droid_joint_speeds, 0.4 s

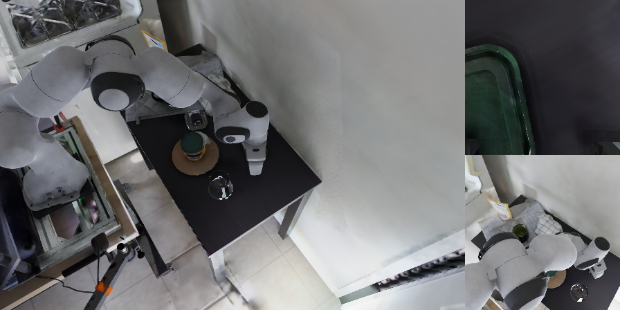R joints -15 54 -8 -92 6 146 48, 618 -263 20, -3 -4 -100, -47 -88 5, 74. Camera 236 -742 1097, 26 43 -87, 85 -53 0

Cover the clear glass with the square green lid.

[0.03, 0.00, -0.03, 0.00, 0.04, 0.00, -0.02, 0.05]
